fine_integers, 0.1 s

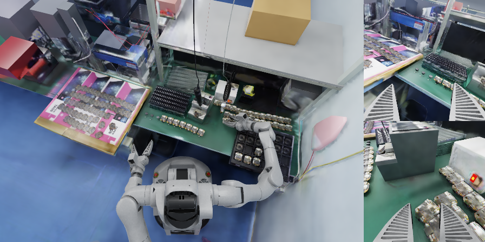R 600 -356 53, 54 53 -66, 71 -71 0, 61. L 359 260 177, 94 0 -35, 11 -95 29, 119. Camera -105 -6 1406, 46 0 -89, 0 -100 -1
59988,-35635,5304,-24053,-9975,-10979,6101,35906,25967,17695,24113,3826,16705,11911

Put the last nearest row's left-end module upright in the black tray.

60712,-35457,5720,-23917,-9965,-11173,6126,35906,25967,17695,24113,3826,16705,11910
